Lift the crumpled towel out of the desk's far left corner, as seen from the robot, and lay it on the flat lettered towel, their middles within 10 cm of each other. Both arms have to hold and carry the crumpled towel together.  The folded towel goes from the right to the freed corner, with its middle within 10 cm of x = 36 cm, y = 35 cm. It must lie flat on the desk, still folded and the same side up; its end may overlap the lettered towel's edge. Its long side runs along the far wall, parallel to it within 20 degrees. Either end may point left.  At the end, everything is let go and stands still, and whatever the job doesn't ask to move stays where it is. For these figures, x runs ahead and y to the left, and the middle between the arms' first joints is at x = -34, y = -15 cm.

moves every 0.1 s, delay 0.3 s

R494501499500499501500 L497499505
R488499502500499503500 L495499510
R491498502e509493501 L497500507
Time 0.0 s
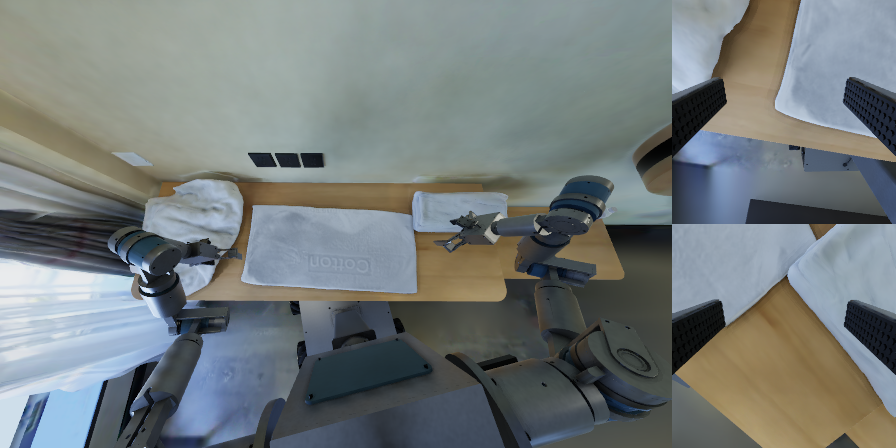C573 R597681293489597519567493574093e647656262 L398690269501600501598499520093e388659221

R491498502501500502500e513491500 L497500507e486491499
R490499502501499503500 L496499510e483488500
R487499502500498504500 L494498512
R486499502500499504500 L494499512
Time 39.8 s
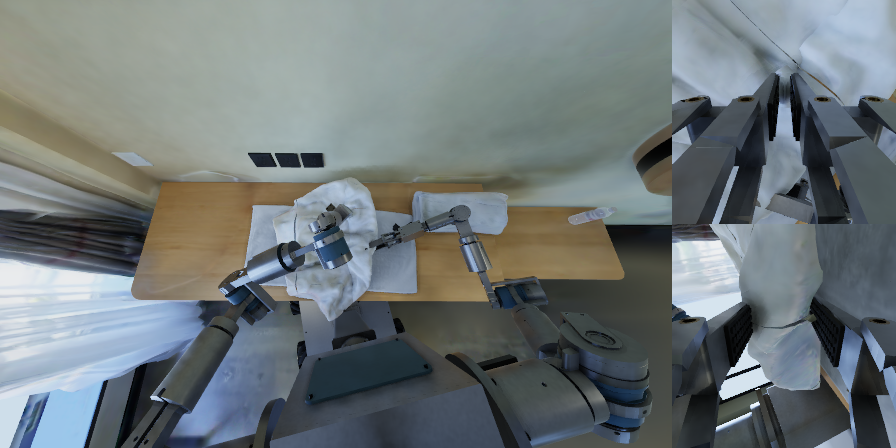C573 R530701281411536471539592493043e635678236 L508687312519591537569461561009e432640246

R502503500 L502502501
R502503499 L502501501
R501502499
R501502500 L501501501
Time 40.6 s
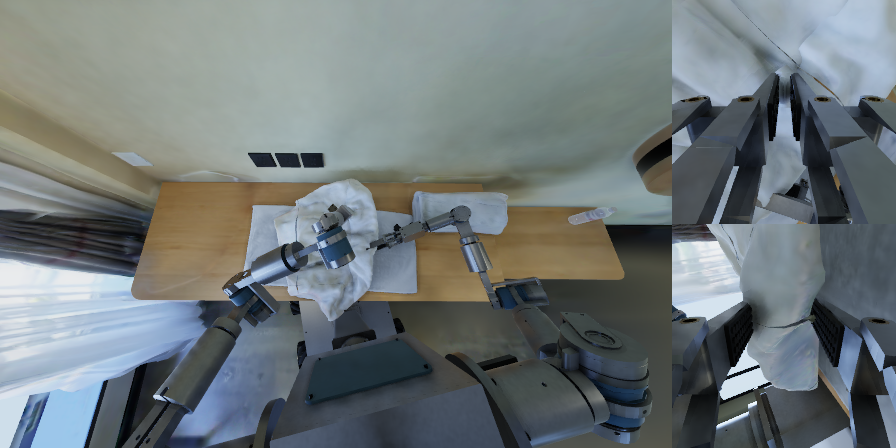C573 R531703281411536471539592493043e635678235 L510688312519591537569461561009e433642245

R502503500 L502501501
R502503499 L502501501
R502502499 L501501500
R501502500 L501500500
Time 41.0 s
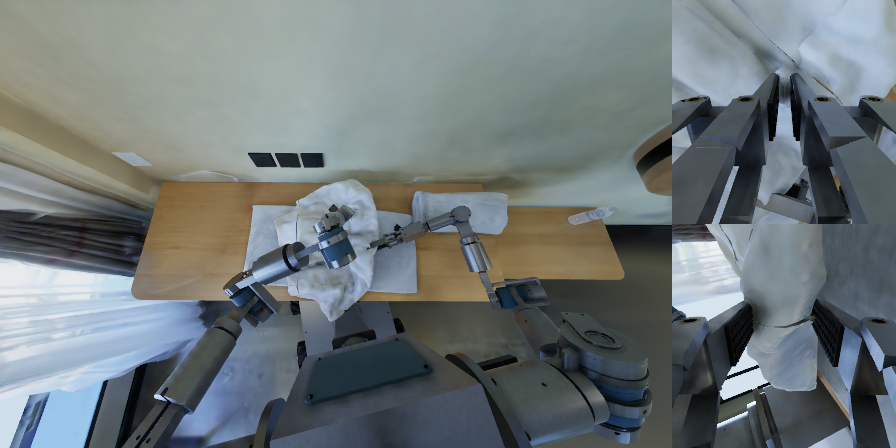C573 R531703281411536471539592493043e635678235 L510689313518591537569461561009e434642245

L500500501
hold
hold
hold
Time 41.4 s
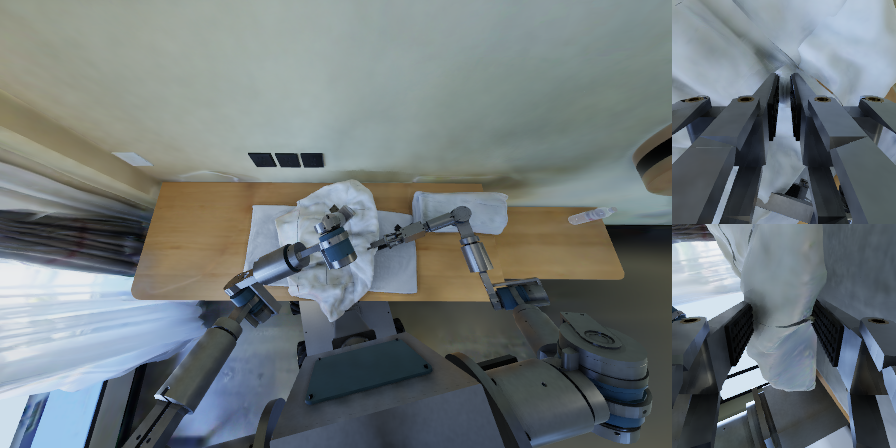C573 R532704281411535471539592493042e636678235 L511689313519591537569461561009e434642245

hold
hold
hold
hold
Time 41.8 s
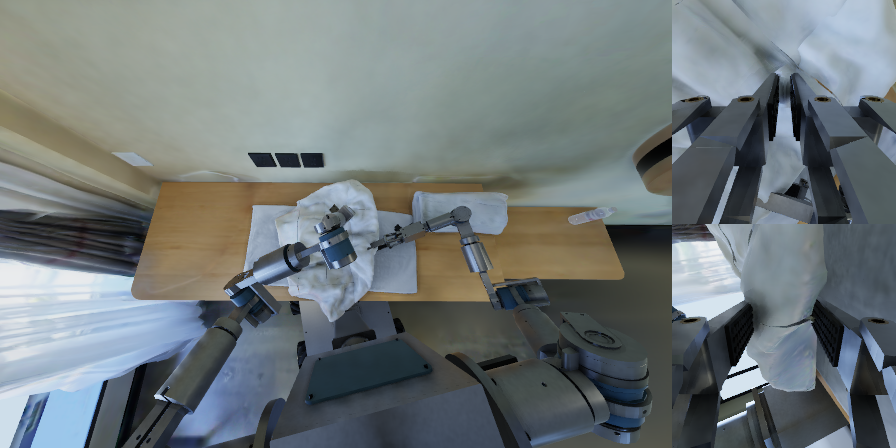C573 R532704281411535471539592493042e636678235 L511689313519591537569461561009e434642245

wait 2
R500500499 L500500500500499500507
L500501500
R500499500 L500502500500500500514
R500497500 L500502500500501501508
R503495500501499500516 L498501500500501501520
R506494502501499500516 L497499500500501501514
R509495504501499500528 L495495499500501501518
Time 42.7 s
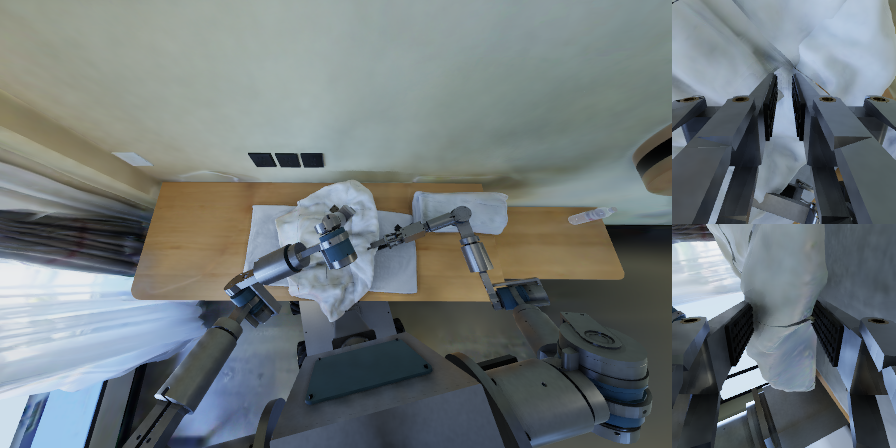C573 R532704281411536471539592493042e636678235 L511689313519591538567460563013e434642245

R511496505500500500518 L494491499500502501510
R513496505500500501510 L493489499500502501507
R513496505 L493489500
R509497503 L495493500
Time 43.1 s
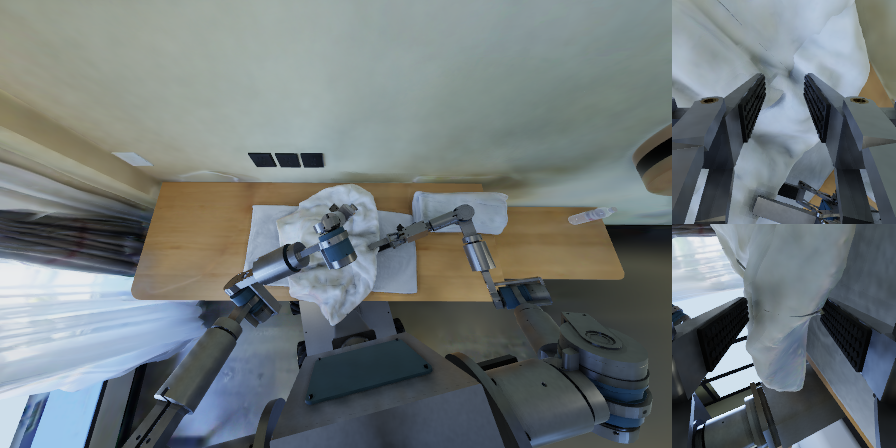C573 R535703281412537469540591494065e637678236 L511687313519590538567459562036e434641245

R509496503 L495493499
R511496504501500499500 L493490499
R513496506 L492489499
R513496506 L492489499
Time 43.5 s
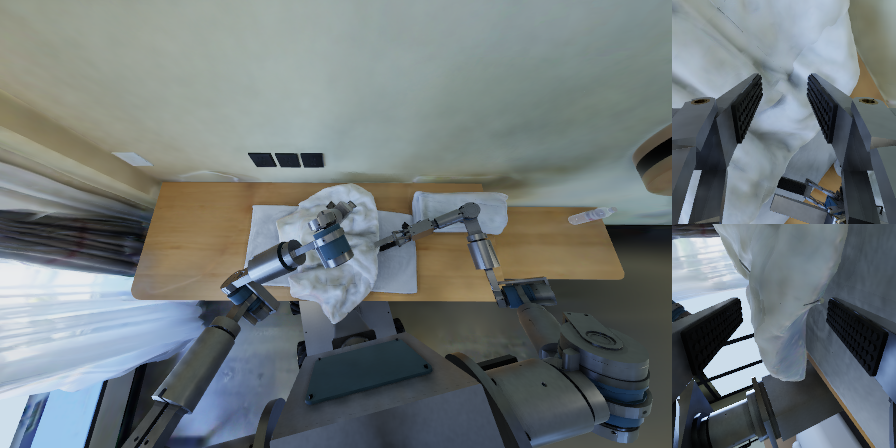C573 R540701282412536469540592494070e639676237 L509683314519590538567459563039e433640246

R513495505 L492489499
R513496505501500500500 L492489499500500501500
R512496505 L493489499
R523486508504500496492 L480483498499499501500
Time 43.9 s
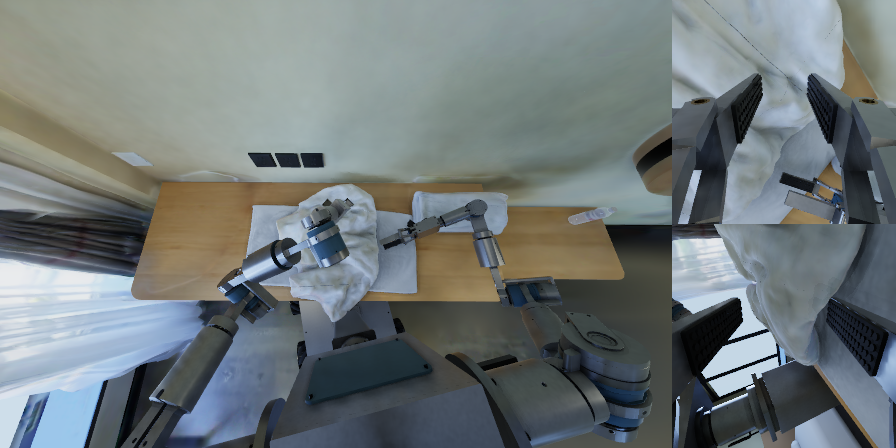C573 R545700284412537469541591494070e642675238 L506678313519590538567459563039e432638247

R535476512507500493492 L466476496499497502500e481485507
R527480511506500494479 L471483496499497502500e482487506
R514487506504500496485 L481494497499498502500
R509489503504500497491 L485499497499498502500
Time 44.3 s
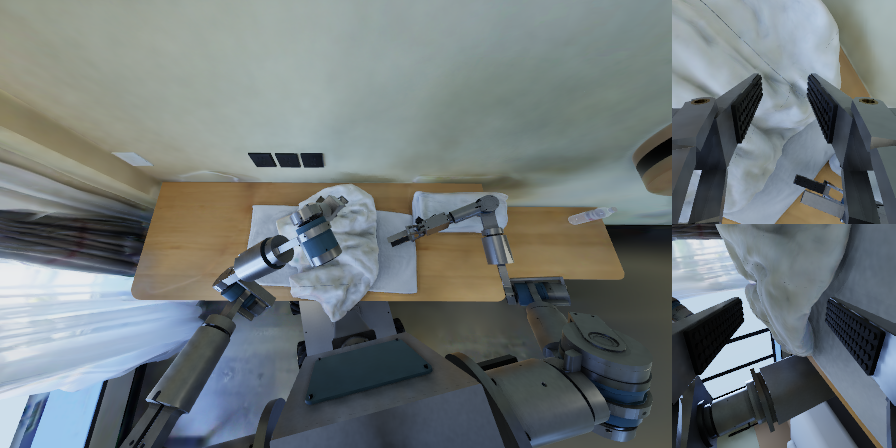C573 R553695287414541471544590498065e646672240 L499671313518591538565460565039e429635249

R509489503504501497500 L485498497499499502500
R509489503503500497500 L485498497499499501500
R509489504503500497500 L486498497499498501500
R508489504504500497500 L486498497499498501500e490495502
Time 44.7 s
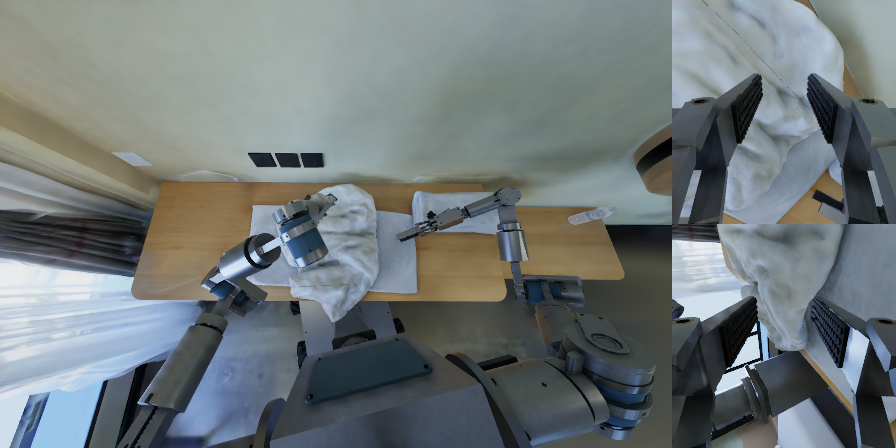C573 R560689290416548474549587503046e651668242 L491667312514591538562462568039e424632250

R506492503503500497500 L489499498e490494502
R506493503503500497489 L488500498499500502500
R507493503503499498489 L486500497499499502500
R507492504503499498492 L485499497499498502500
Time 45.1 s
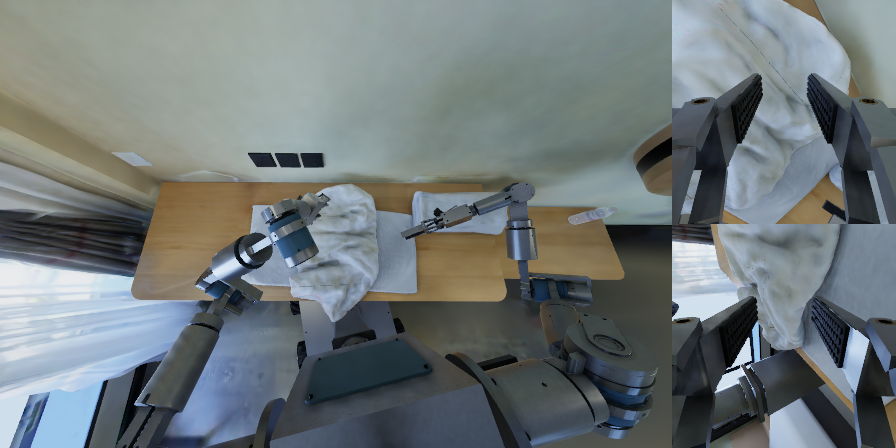C573 R563685291418553476553585506046e653666243 L486666311513592537559463572039e422632250

R507492504504499497500 L485499497499498501500
R507492504504499497500 L485499497499498501500
R507492504504499497500 L485500497499498502500
R507493504504499497500 L485499496499499502500
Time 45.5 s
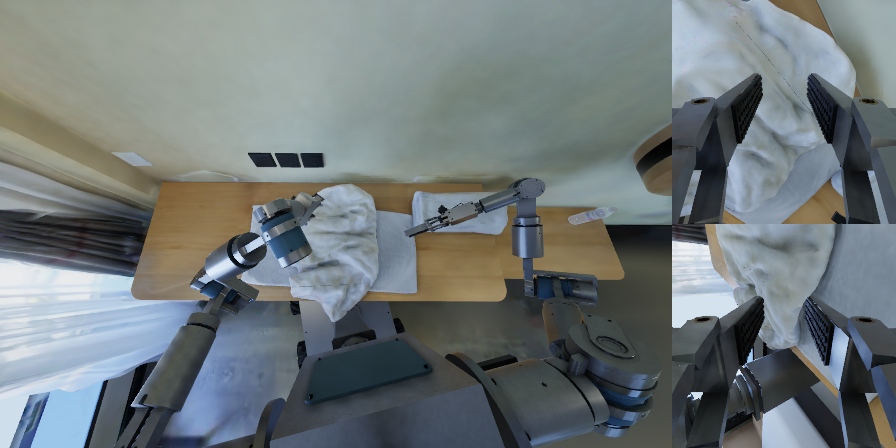C573 R566682292421556477556582510035e654664245 L481666310510593537557464574039e419631250

R506494503503500498500 L487499497499499501500
R505496504503499498495 L487500497498499501496
R506497505503498498495 L486500497498499502500
R506497505504498499500 L485499497499498502500
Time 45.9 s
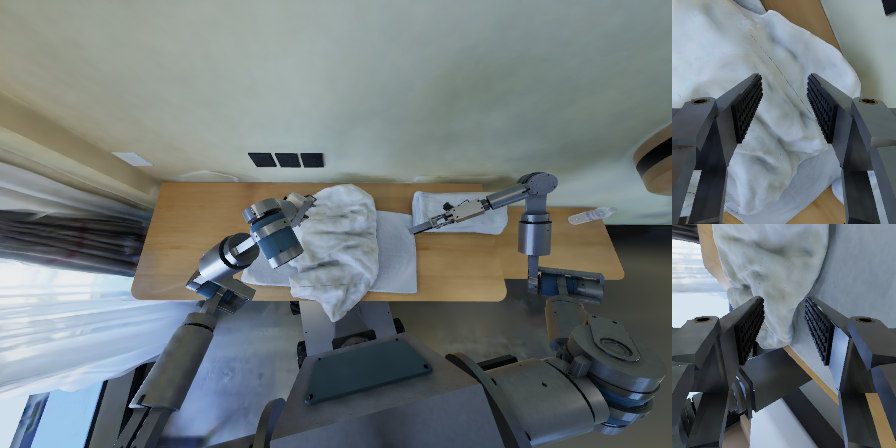C573 R569679293424561479559579515035e656661248 L475665309508593536554466577039e416631250

R506498505504498499500 L485499497499498501500
R506499505504498498500 L485499497499498501500
R505498505504498498500 L485499497499498501500
R505498505503497498500 L485499497499499502500
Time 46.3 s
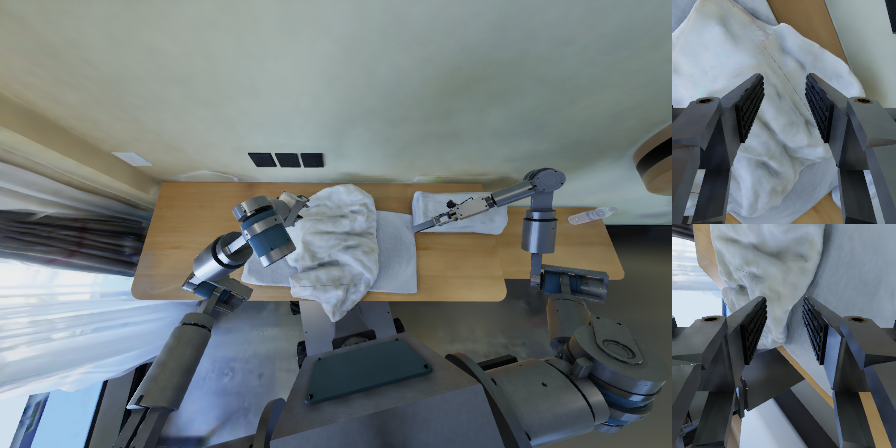C573 R571677295426564481561577521031e656659250 L469664308505594534551468580036e414631250

R505499504503498499500 L487500497499499502500
R504500505503498499500 L487500497499499501500
R505502505503497499500 L486499497499499501500
R505501506504497499500 L485499497498498501500
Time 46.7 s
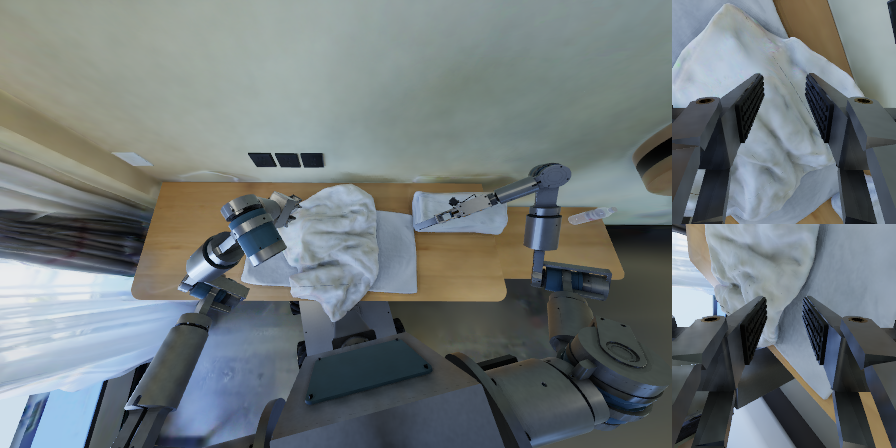C573 R574677297428567482562574527031e657657252 L463664307503594534548469582036e412631249

R505502506504497499500 L485499496498498501500
R505502505504497499500 L485499496499498502500
R504502505503497499500 L485500497499498502500
R505502506503497499500 L485499497499499501500
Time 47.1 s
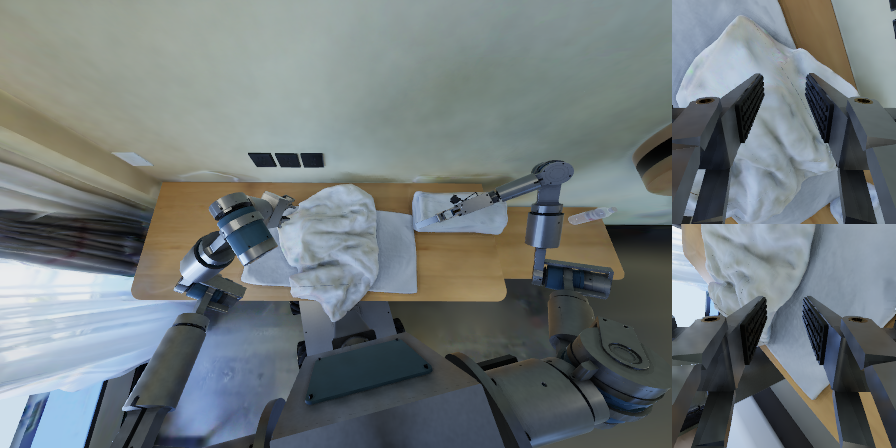C573 R576678299430569483562571533031e657656253 L458663306501595532544471585036e409630249

R504502505503497500500 L487499497499499501500
R504502505503497500500 L487500497499499501500
R504502505504497499500 L487499497498499501500
R505502506504497499500 L485499497498498502500
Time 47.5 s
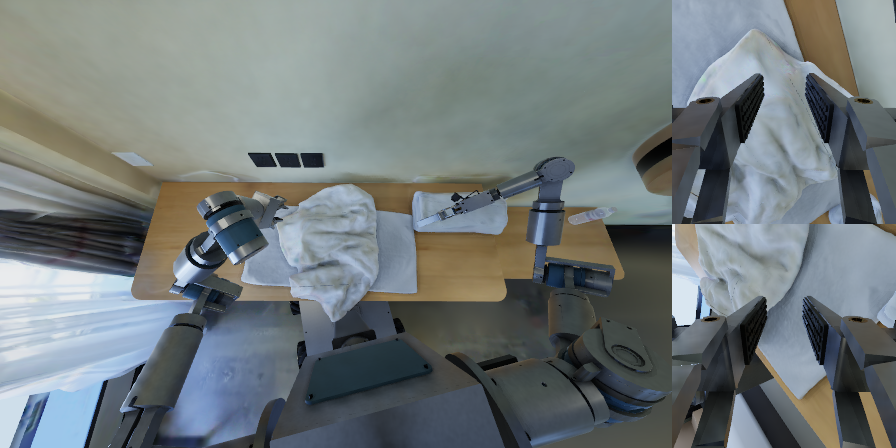C573 R578678302432571483561569539031e657655255 L452662305499595531541472587036e407630248

R505502506504497499500 L485499497499498502500
R505502506503497499500 L485499497499498501500
R504502506503497499500 L485499497498498501500
R504502506504497499500 L485499496498499502500
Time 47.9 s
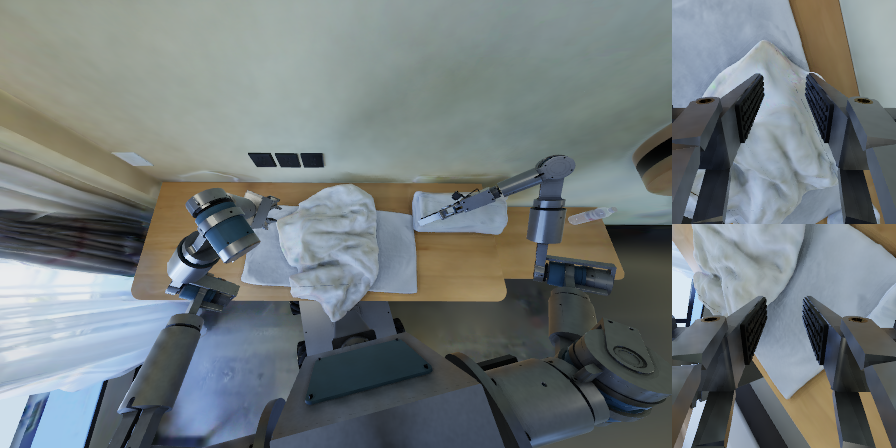C573 R580679304433572483560566545031e657654256 L446661305497595530537474589036e405630248

R504502505503497499500 L488499497499499501500
R505502505503497499500 L487500497499499501494
R505502506504496499500 L486500497499498501494
R506503507505496499500 L485499497499498501500
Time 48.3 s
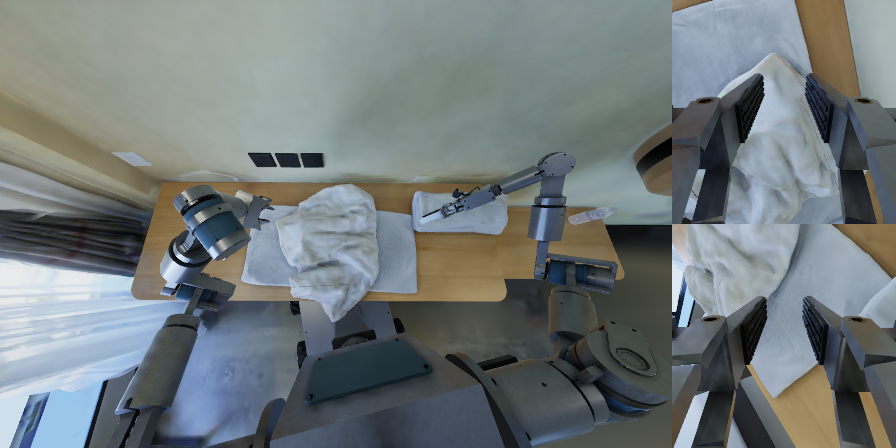C573 R582680306435574484559563551031e657653257 L441661304495596528534475591036e402629248

R506503508505496499500 L485499496498499502500
R506503507504496499500 L485499496498499502500
R506503507504497499500 L486498497499498501500
R504502505503498499500 L491500498
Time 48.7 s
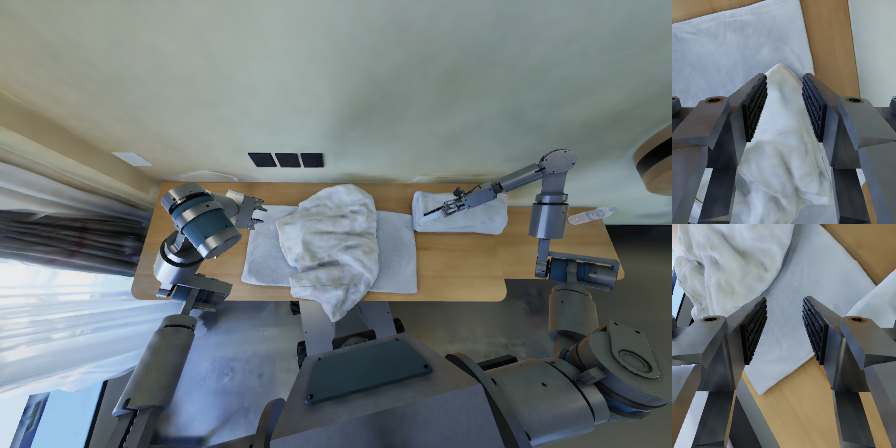C573 R584682308437576485557558558031e657652258 L435660303493596527530476593031e400629247

R505502506504497499500 L492500498499500501500
R507503509506495499500 L490500497499500501500
R509504511507494498500 L489499497499499501500
R509504511507494498500 L489499497
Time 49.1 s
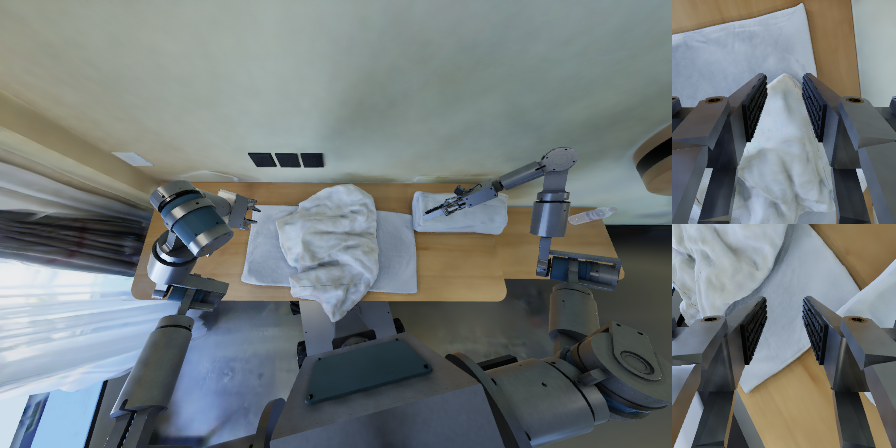C573 R586683311439578486555554564031e657651259 L430659302491596526526478594031e398629246

R505502506504497499500 L493500498
R505503506503497499500e495501503 L497501499499501501500
R508504509506494498500e495500504
R508504511507494498500
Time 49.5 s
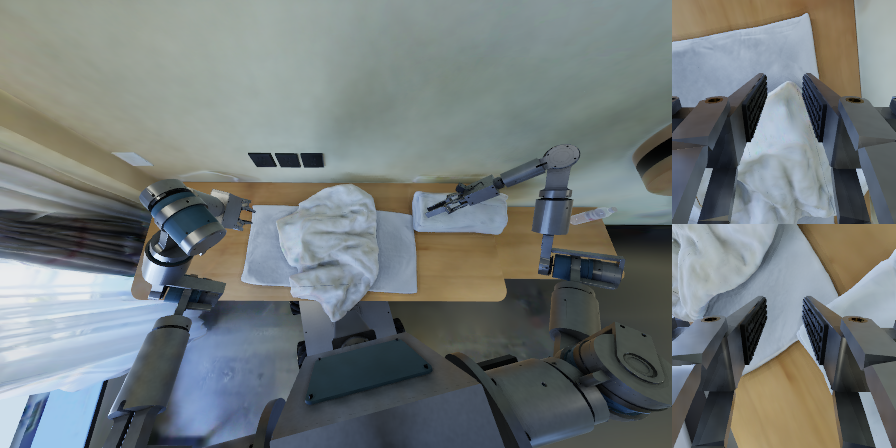C573 R589684315442580489550547573031e657650261 L426659301490596525524478595031e396628246

R508504510506495499500 L499500499
R505502506503497499500
R505502506503497499500
R506503508505496499500
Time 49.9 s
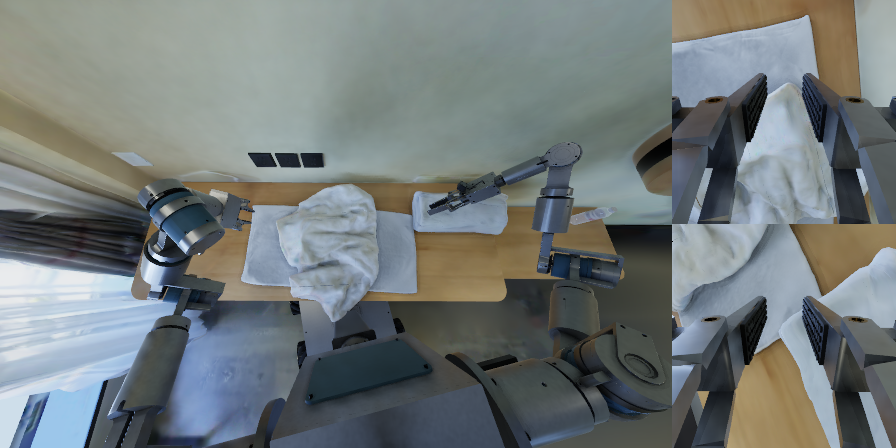C573 R593686318444582491545540580031e656649261 L426659301490596525524478595031e396628246

R506503508505496499500 Le495496500
R506502507504496499500 Le495496500
R505502506504497499500
R505502506504497499500e496503501
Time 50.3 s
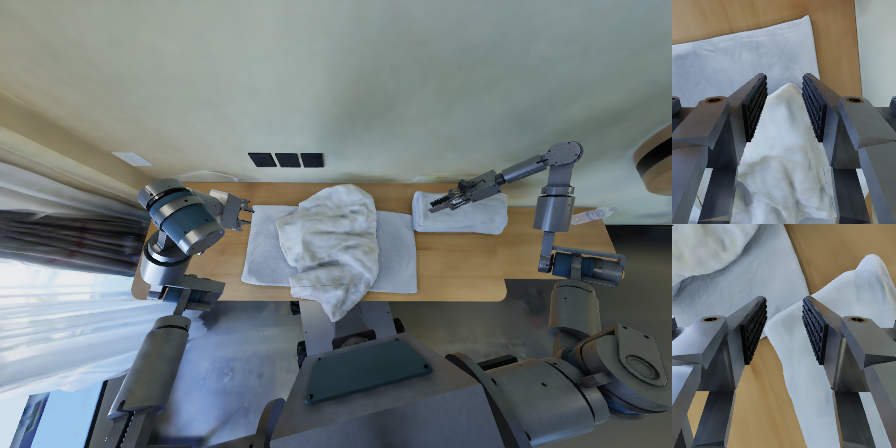C573 R595687321446584493542534584031e657648262 L426659301490596524525479595031e396628246

R504502504503498499500e495503502
R502502503502498500500
R503502504502498500500
R503501504502498499500
